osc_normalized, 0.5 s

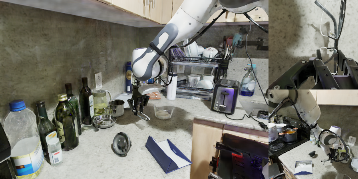R 613 -102 83, 1 -1 -100, 37 93 0, 33. Camera 224 578 474, 50 -81 -31, -85 -53 1

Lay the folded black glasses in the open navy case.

[-0.002, 0.003, 0.001, 0.000, 0.000, 0.000, 0.99]
